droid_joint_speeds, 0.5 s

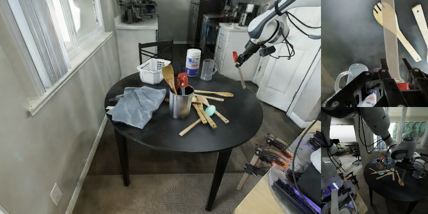R joints -58 37 25 -108 1 161 -43, 600 -393 232, 39 -1 -92, -3 100 -2, 26. Camera 74 645 616, 65 -51 -56, -61 -79 1

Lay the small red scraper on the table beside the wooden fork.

[0.04, 0.47, -0.07, 0.44, -0.01, 0.04, -0.13, 1.00]
